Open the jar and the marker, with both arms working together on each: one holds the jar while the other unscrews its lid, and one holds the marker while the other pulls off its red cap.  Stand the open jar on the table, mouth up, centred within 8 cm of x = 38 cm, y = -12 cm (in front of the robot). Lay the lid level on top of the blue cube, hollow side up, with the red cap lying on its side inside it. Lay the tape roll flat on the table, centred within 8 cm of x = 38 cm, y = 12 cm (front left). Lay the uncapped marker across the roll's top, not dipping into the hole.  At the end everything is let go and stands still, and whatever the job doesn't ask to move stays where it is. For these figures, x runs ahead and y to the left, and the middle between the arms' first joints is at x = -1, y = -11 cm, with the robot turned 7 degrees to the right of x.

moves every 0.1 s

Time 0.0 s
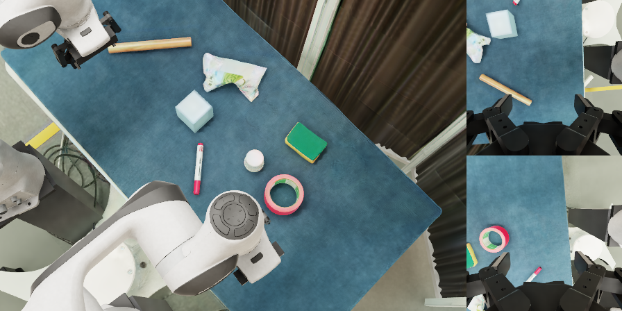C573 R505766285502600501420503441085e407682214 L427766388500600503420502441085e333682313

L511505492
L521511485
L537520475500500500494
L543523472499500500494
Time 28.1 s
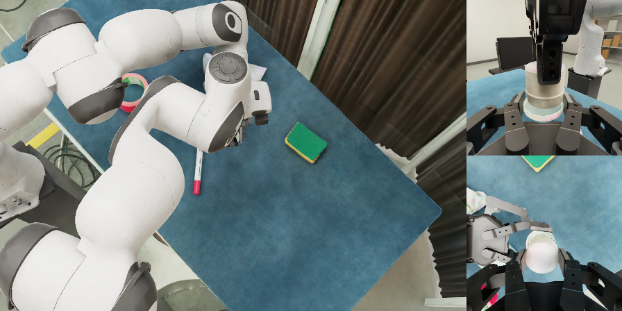C573 R500795354499600499514499401043e451679260 L501807351498517402400499502049e431721359

L501503500
hold
hold
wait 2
R500491499 L497502503500498500490
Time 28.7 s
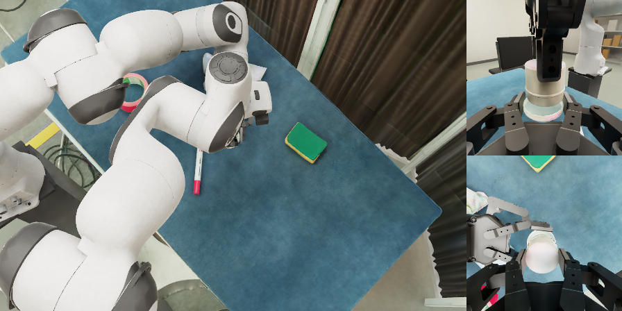C573 R500795354500600500514500401043e450678259 L501808352498517402400500502049e431722360

R500482497501499500490 L495505506500497500490
R498483495509496501490 L493507508500496499490
R497491494517494502490 L493507507500496499490
R497502490523493502490 L489505512500495500490
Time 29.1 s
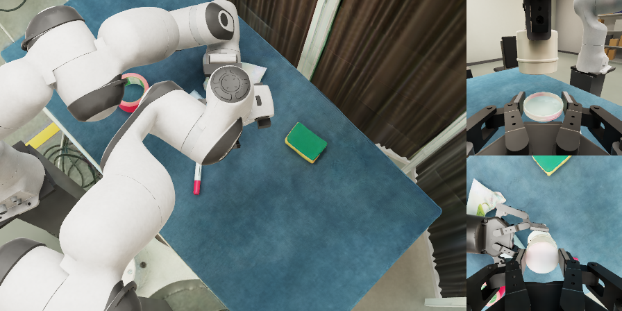C573 R500790353498599515520515403043e446676253 L498810355504517402400500496049e430721361

R497503490524492502490 L484503518500494500490
R495498492525492502490 L482501522500493500490
R495498491525492502490 L482501520501493500490
R495499492522492502490 L483503517501494500490
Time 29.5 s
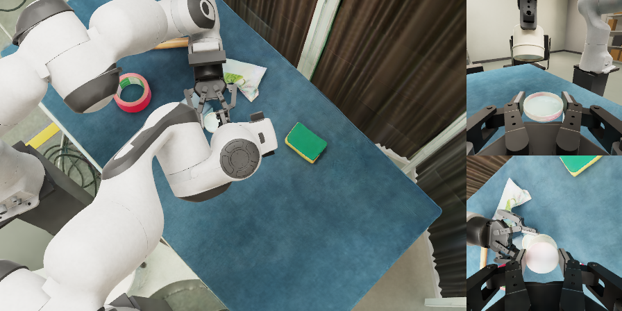C573 R499790350492588546530546417043e441675246 L491811363513517402401499487049e428718364

R497499495516494501490 L490502509500497500490
R498498495518494501490 L490501511500497500490
R496498494521493502490 L488502514500496500490
R496498490526492503490 L482503521501493500490e490492512
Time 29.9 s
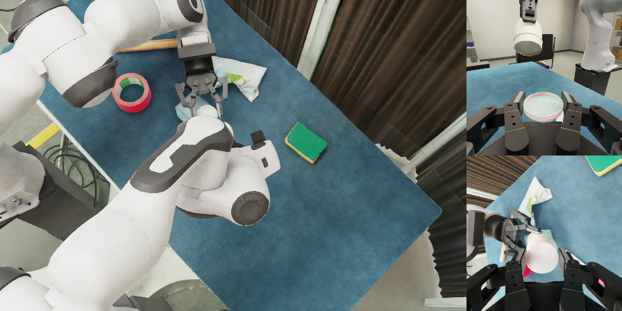C573 R498790349486576564535564432043e441674244 L487812368517518403402499482049e426717365

R498498489526492502490 L482503519500493499490e489492513
R497497492526491501490 L486503514501495499490
R497499492525492501490 L489505511500496500490
R499500491525492502490 L489506513500496500490
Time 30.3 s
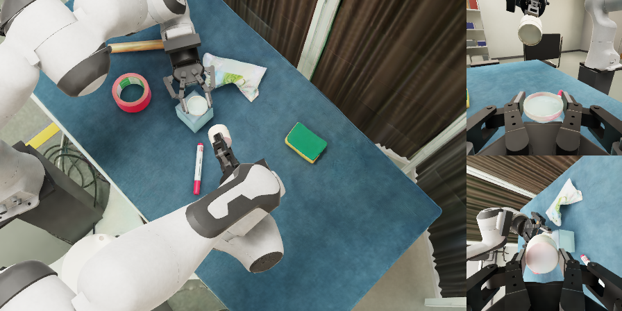C573 R497789344473544586539586468043e447675244 L481813376527518405404499473049e423715369

R499499491525492502490 L491508510500497500490
R498498492525492502490 L495510505
R498498492524492502490 L499512500
R498498492524492502490 L500512501
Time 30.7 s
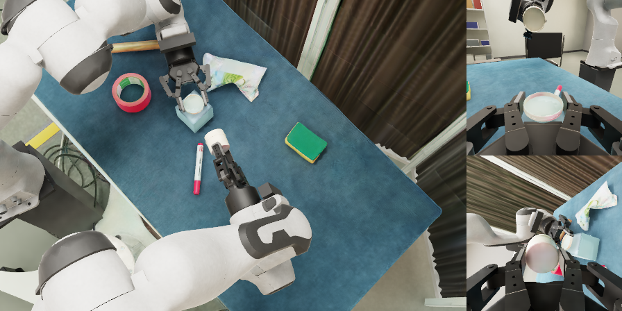C573 R496788341463515592539592500043e459679252 L479817377528517406404499471049e423716371

R499498492522492502490 L499509503
R500499492520493501490 L500506501
R499498494516494501490 L501505500
R499497496513495501490 L501506500
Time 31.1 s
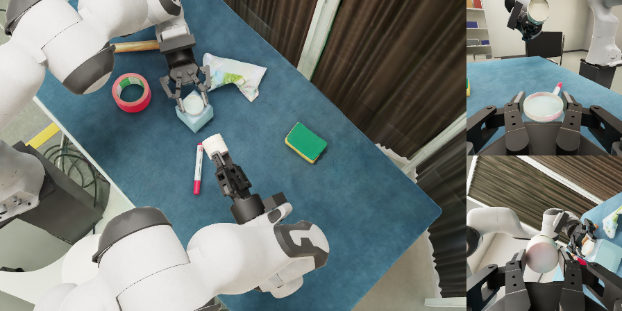C573 R495788338454489588535589530043e475688262 L478819378528517406404499471049e424718372

R499498498507498500490 L500505501
L500502501
R500497499
R500497500
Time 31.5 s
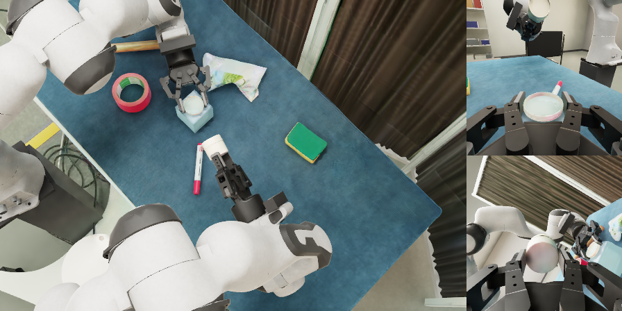C573 R495787337452483586534587536043e478691263 L478820378528518406404499471049e424719372

hold
hold
hold
hold
